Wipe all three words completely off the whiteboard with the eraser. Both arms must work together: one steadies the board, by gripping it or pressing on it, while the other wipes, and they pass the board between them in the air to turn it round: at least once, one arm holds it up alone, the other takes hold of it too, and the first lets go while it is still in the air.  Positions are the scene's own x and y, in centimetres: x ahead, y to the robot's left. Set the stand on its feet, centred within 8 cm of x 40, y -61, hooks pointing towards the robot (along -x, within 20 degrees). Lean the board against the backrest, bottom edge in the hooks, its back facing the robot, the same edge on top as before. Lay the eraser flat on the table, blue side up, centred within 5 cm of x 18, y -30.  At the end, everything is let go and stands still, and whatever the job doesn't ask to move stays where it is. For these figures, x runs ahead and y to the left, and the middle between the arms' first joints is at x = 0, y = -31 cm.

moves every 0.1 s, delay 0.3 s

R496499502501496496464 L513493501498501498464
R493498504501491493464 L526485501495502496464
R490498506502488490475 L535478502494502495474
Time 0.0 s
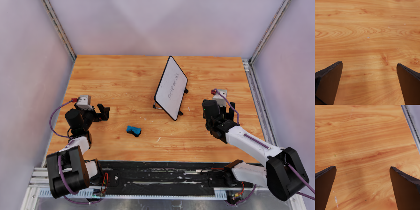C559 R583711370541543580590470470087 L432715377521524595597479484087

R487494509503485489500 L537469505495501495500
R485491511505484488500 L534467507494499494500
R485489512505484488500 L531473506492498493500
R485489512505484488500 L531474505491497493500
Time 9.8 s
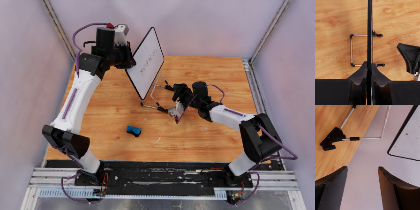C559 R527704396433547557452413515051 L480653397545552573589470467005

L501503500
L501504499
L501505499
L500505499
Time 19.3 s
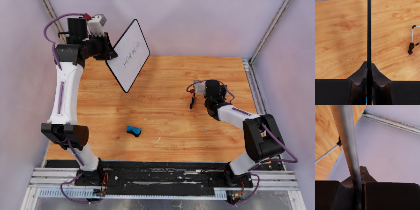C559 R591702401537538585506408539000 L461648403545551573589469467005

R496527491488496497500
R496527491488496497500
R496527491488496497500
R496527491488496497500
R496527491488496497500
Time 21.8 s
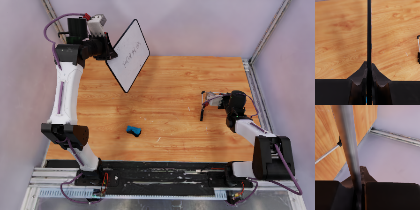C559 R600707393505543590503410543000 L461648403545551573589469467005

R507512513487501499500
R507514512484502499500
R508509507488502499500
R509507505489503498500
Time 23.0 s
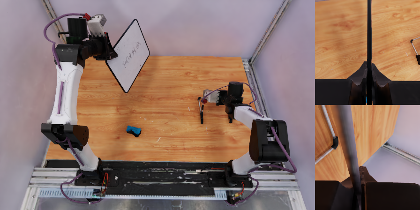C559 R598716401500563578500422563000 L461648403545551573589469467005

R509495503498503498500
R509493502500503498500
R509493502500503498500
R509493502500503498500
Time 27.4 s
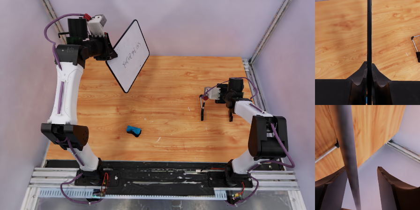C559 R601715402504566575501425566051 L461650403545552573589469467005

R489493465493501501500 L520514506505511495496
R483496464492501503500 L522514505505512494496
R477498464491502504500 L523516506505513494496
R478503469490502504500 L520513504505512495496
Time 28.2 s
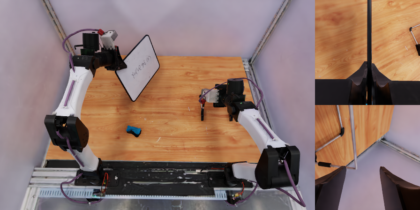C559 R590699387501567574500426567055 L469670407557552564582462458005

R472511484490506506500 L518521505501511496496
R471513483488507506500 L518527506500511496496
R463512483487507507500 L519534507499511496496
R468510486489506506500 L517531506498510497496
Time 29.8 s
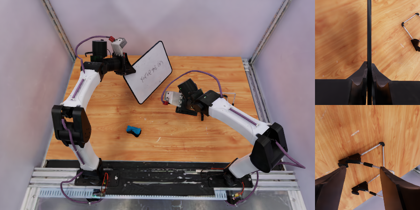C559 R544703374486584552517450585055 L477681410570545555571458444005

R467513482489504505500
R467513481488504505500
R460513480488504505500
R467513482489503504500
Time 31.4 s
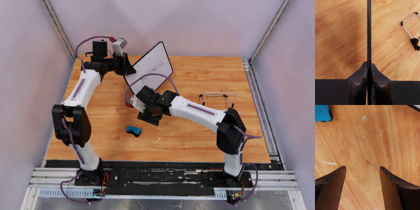C559 R498713360468591528529481594055 L477682410571545554570457443005

R473516481490502502500
R478513484490502502500
R480511485491502502500
R482512485492502501500
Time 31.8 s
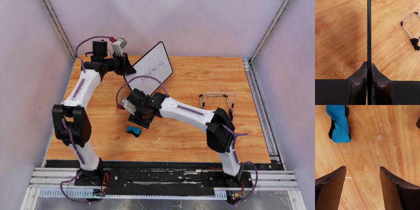C559 R487715357464590523531488594055 L477682410571545554570457443005

R486512485492501500500
R489512486493501499500
R491511488494501499500
R492510489494501499500
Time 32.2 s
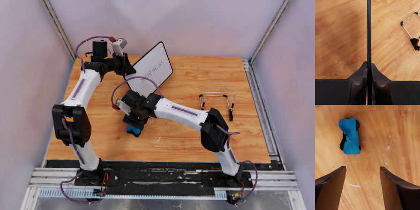C559 R480717355461590520532493594055 L477682410571545554570457443005

R492510488494501499500
R492510488494500499500
R494510489494500499500
R497509489495500498500
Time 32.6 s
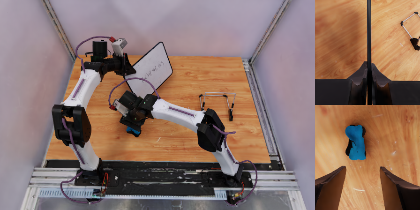C559 R477717354460590518533495594055 L477682409571545554570457443005

R499509491495500498500
R501508491496500498500
R501508491496500498500
R501508491496500497500
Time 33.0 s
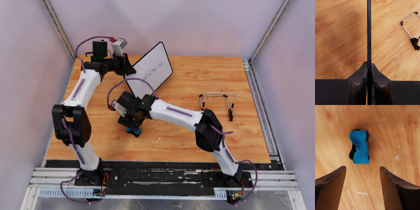C559 R476718354459590517533497594055 L477682409571546554570457443005

R501508492496500497500
R501507494497500498500
R502503497
hold
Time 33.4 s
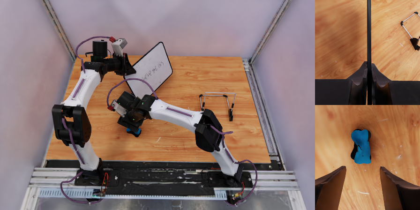C559 R475719352460590515533499594055 L477682409571546554570457443005

hold
hold
hold
R501499501
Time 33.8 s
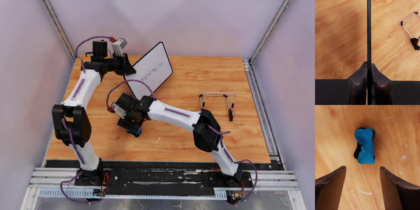C559 R475720351461591513533500594055 L477682409571546554570457443005

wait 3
R501498501
R500497501
R500497501
R500497501
R494507504500498499500
R488515506499497497500
R487515506499497497500
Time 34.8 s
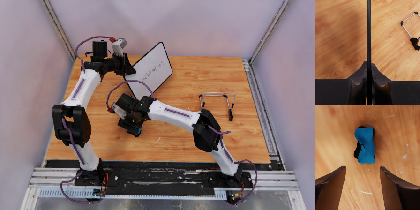C559 R476721351462591513533500594055 L477682409571546554571457443005

R488525504499496496500
R497532501498496494500
R497531500498496495500
R496524500498497496500
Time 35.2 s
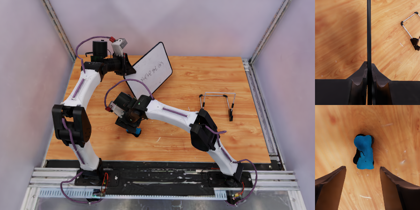C559 R472722353461591513532500595055 L477682409571546554571457444005

R496522501499497498500
R495519501
R495519502
R497522501
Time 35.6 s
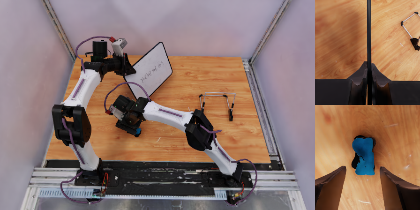C559 R473728353465593511531500595055 L477682409571546554571457444005

R498525500
R499525500
R498523500
R499521500
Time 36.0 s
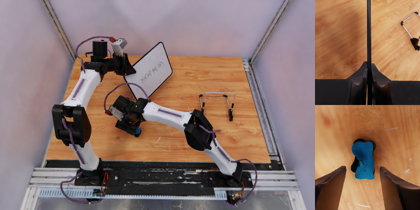C559 R472730353463592512530500595055 L477682409571546554571457444005

R499520500499498497500
R500519500499498497500
R500519499499498497500
R500517500499498497500
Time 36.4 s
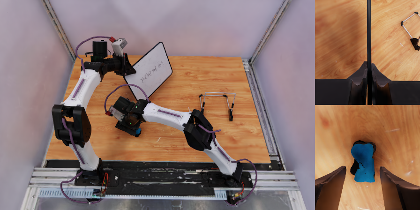C559 R472731353463592512530500595055 L477682409571546554571457444005

R500517500499499498500
R500515499
R499509500
R499503500
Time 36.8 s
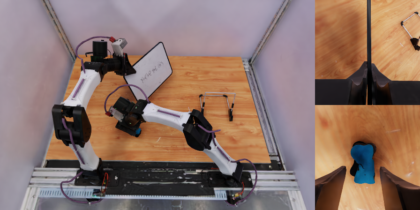C559 R472733353464593511530500595055 L477682409571546554571457444005

hold
hold
hold
R501500499500500500460
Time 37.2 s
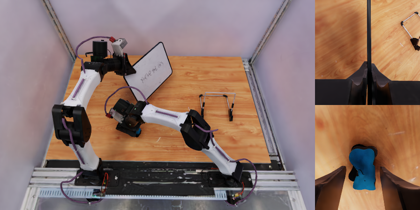C559 R472735353464593511529500596055 L477682409571546554571457444005

R501500499500500499460
R501500499500500499460
R501499500500500499481
R501499500500500500482
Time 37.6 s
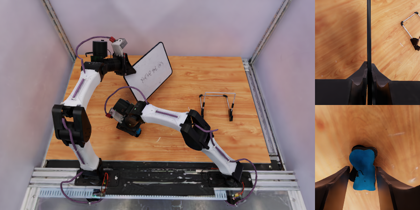C559 R472736353464593511529500596020 L477682409571546554571457444005

R501499499500500499482
R503486502501500502490
R505472504502501504490
R510461510506503511490
R515450516509506518490
R516440523513507525490
R508432535516509531490
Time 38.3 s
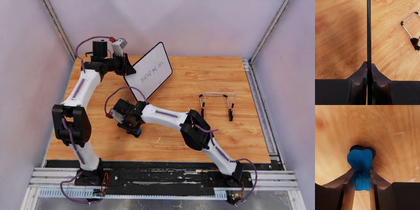C559 R473736353464593511529500596020 L477682409571546554571457444005

R502433541518510534490
R500437540517509534490
R500441540517508533490
R500441541517508533490
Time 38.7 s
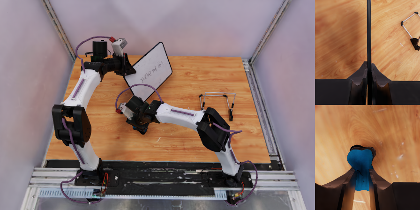C559 R482724357450584522536497593020 L477682409571546554571457444005

R499438545517509534490
R499436547518509534490
R499435549518509535490
R500434550518508535490
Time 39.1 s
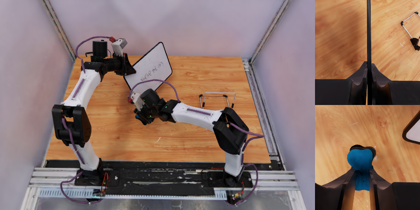C559 R486716367435568535544496590020 L477682409571546554571457444005

R501433550518508535490
R502431550519507535490
R502431548520507535490
R504434547519507534490
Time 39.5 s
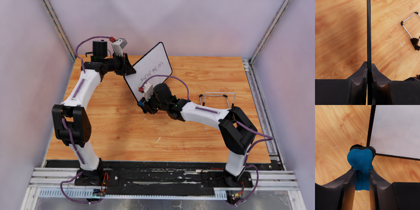C559 R488708381425546548553497585020 L477682409571546554571457444005

R502450533515505526490
R500466519510502517490
R499476506506500511490
R498481502504500508490
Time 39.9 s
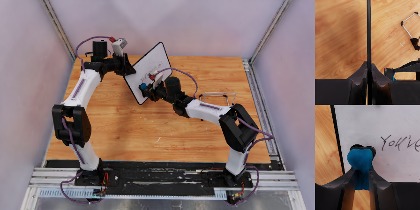C559 R489694395421516559560500580019 L477682409571546554571457444005

R499484501503500507490
R500487501503500506490
R500489501502500504490
R501493501501500503490
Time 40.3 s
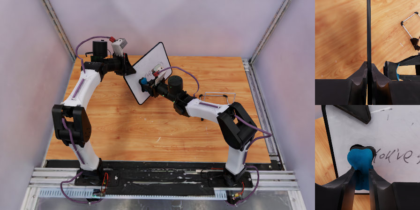C559 R489691396421510560560501580019 L477682409571546554571457444005

R501495501
R502497501
R502498501
R502499501
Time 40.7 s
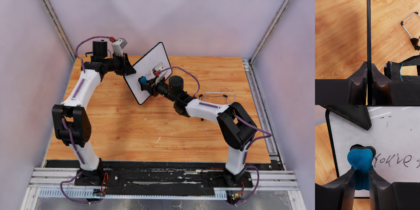C559 R488689396420506560560502580019 L477682409571546554571457444005

hold
hold
hold
hold
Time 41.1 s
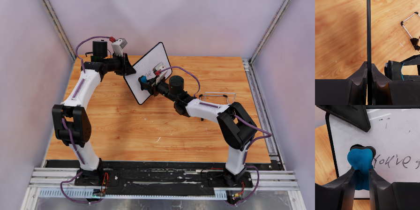C559 R489688396420506560560503580019 L477682409571546554571457444005

R493505507
R484510515
R480513519
R478512520
R489508521
R499501526
R511498533
R521499540
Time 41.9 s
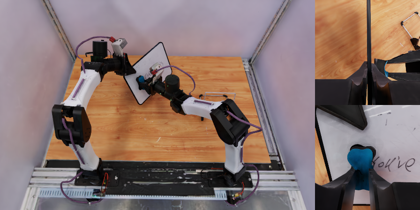C559 R485694401420508560560503580019 L477682409571546554571457444005

R525502540 L501499498
R524504538 L502499498
R521505534 L502499498
R517504531501497500490 L502499498
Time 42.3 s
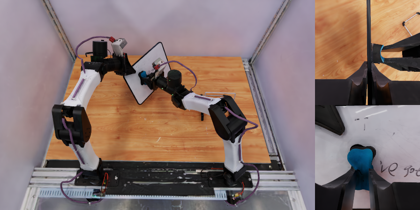C559 R489694410421506561561503579019 L477682410570546555572458444005

R519505532500497500490 L501499498
R521507533 L501499499
R520507533500497499490
R522508534
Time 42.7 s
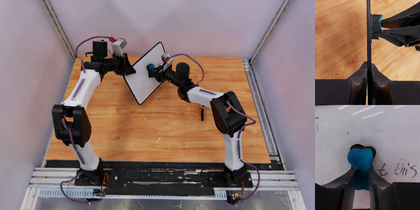C559 R499694423422504562562503578019 L477682410570546555571458444005

R522509534499497498490
R521509532498498498490
R508512514498498498490
R494514496498498498490
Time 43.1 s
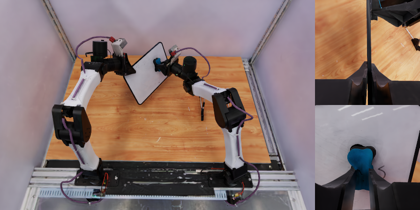C559 R508694434421503562562502579019 L477682410570546555571458444005

R477513478498497499490
R466510466498497499490
R461502461
R457490458 L502498501
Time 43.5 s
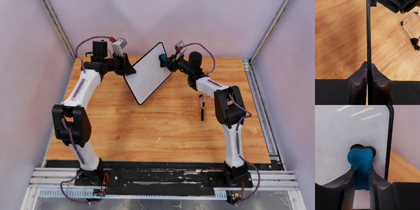C559 R513697438422504562562503578019 L477682409571546554571457444005

R458482459503499500490 L504497500
R461482461503499501490 L504497500
R461484461 L504497500
R462486460 L504497500
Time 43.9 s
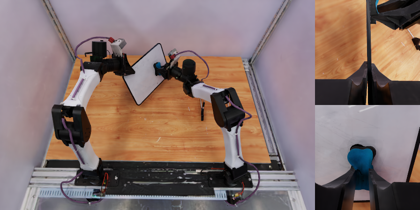C559 R504700427421507561562505579019 L476683409569547554572457445005

R463488461 L504498500
R463488459 L504498499
R463488457 L504498499
R467490460 L504499498
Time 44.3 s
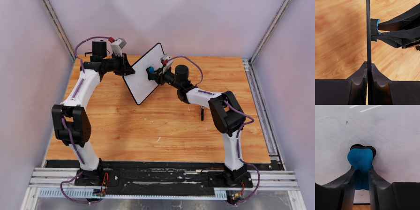C559 R495698417421507561562503579019 L476682410569547555572458445005

R484489458 L503500498
R501487458 L502500498
R513487461 L501500498
R514490465496504498490 L496502501
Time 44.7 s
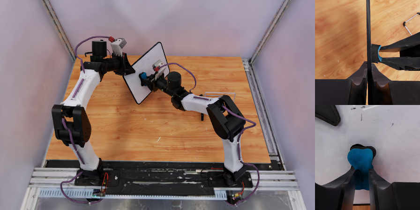C559 R486696406421506561561503579019 L477682410570546555571458444005

R511495467492507495490 L489503505499495502496
R509506464487510490490 L488504506499494503496
R510519460482511487490 L488504506499494503496
R514528461479512484490 L489504506499495503496
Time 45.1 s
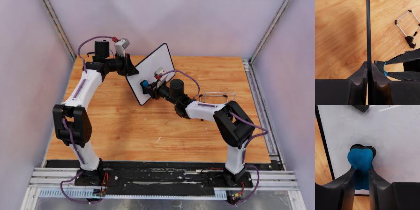C559 R491696394421511561561504579019 L481681408574544551567456440005

R518534462478513483490 L490504505499495503496
R521536462477514482490 L493503503499497502496
R522537459477514482490 L497502501
R522536458478514482490
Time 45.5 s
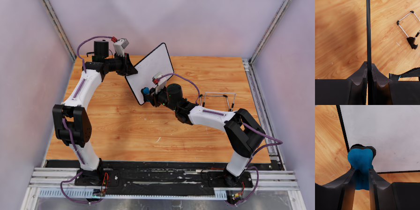C559 R493699383428528563568509573019 L479681409572545553569457442005

R522533458478514482490
R522530459479514482490
R522525460479514483490
R520519461481514484490 L501498500
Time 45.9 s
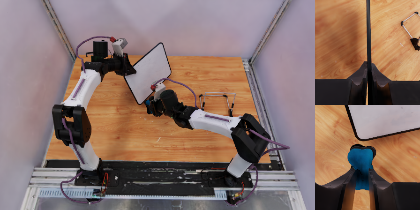C559 R497709370441552562576512563019 L478682409571546554571457444005

R520518461481513484490 L501498501
R521520460481513483490 L501498501
R522523459480513482490 L501498501
R522527459480513481490
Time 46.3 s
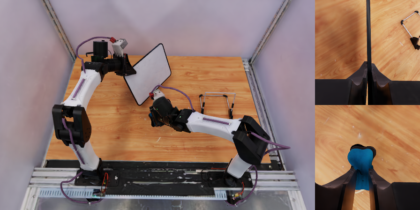C559 R502716359456572554584512553019 L478682409571547553571457444005

R522529460481512481490
R519523469486510483490
R516521476490508486490
R512519483493506489490
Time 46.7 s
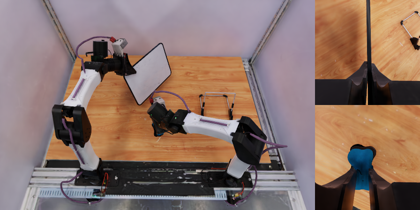C559 R505721349469584545590510543019 L478682409571546554571457444005

R510519486494505491490
R508515490496503492490
R507515492497502493490
R507515493498500493490
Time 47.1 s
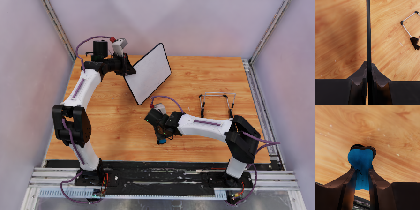C559 R509727342480591537593506535019 L478682409571546554571457444005

R507517493499500494490
R506518493499499494490
R506519494499499494490
R504518494499499494490
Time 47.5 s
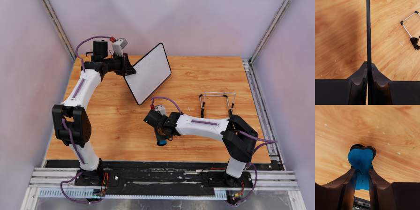C559 R509729342482592536594505533019 L478682409571546554571457444005

R504517495499499495490
R505515494499499495490
R505512494499499495490
R505510494500499495490
